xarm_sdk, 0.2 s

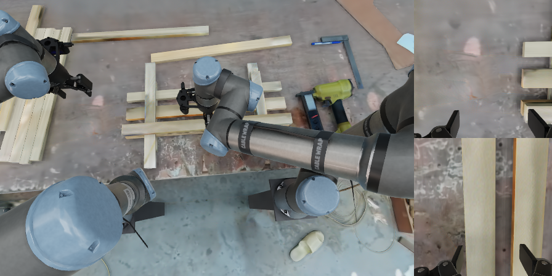R 334 -43 107, 0 0 -100, 100 0 0, 73. L 404 411 223, 0 1 -100, 0 -100 -1, 87. Camera -3 -24 895, 30 -1 -95, -8 -100 -1
right.set_servo_cartesian([334.3, -43.3, 107.1, 179.9, 0.2, 89.9])
right.set_gripper_position(713)
left.set_servo_cartesian([404.4, 410.8, 223.2, -179.5, 0.0, 0.0])
left.set_gripper_position(844)

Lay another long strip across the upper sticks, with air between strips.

right.set_servo_cartesian([335.3, -43.1, 110.1, 179.9, 0.0, 89.8])
right.set_gripper_position(709)
left.set_servo_cartesian([404.6, 410.8, 223.4, -179.5, -0.1, 0.0])
left.set_gripper_position(850)
